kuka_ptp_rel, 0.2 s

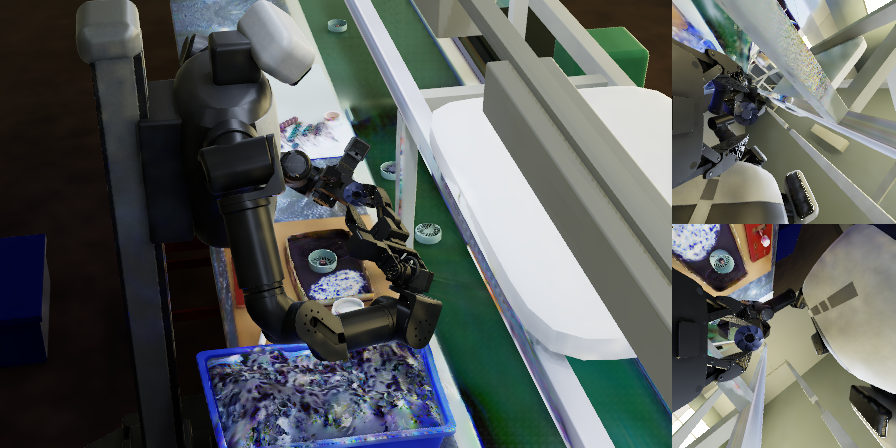R joints -13 -33 33 -87 -19 -69 62, 270 -9 286, -22 96 17, 58 -1 81, 49. L joints 17 18 -2 -111 55 31 -76, 280 39 279, 11 -84 52, -79 24 56, 80. Camera -136 -1942 1543, 15 82 -56, 98 -18 0

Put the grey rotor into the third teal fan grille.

R: GRIP(42.7)
L: PTP_REL {A1 0.24, A2 -1.07, A3 -1.53, A4 -0.83, A5 -0.76, A6 -0.21, A7 1.07}
L: GRIP(79.9)
